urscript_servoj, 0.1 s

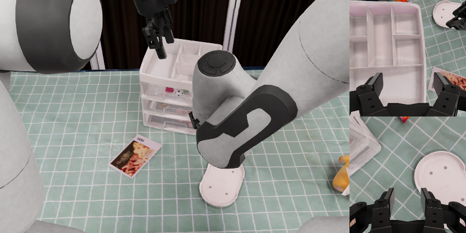R joints -19 -2 47 -153 -24 161 52, 403 -38 113, 23 -5 -97, -71 -69 -14, 36. L joints -10 8 -1 -107 -18 113 55, 574 86 293, -7 -28 -96, -98 22 0, 66. Camera -159 37 795, 69 2 -72, 4 -100 1
servoj([-0.3337, -0.0294, 0.8226, -2.6751, -0.4237, 2.8113, 0.9125]) # right
rq_move(148) # right
servoj([-0.1694, 0.1464, -0.0097, -1.8701, -0.3218, 1.9806, 0.9685]) # left
rq_move(57) # left

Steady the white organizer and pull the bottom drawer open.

servoj([-0.3423, 0.0445, 0.8275, -2.6248, -0.6597, 2.7964, 1.0250]) # right
servoj([-0.1521, 0.2317, -0.0025, -1.7514, -0.3332, 1.9413, 0.9722]) # left
